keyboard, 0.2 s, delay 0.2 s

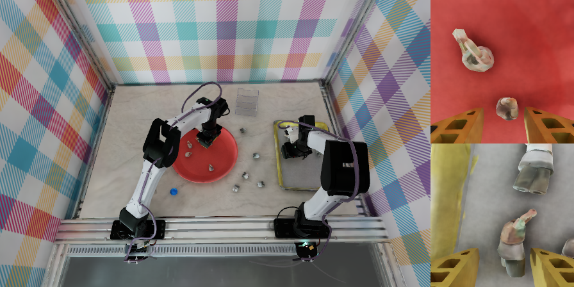R 315 925 488, -6 96 26, 98 0 20, 42. L -43 923 547, -1 100 -1, 61 2 79, 33. Camera 946, -2 86 50, 100 2 0

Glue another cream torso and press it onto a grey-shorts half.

L> f1 x1
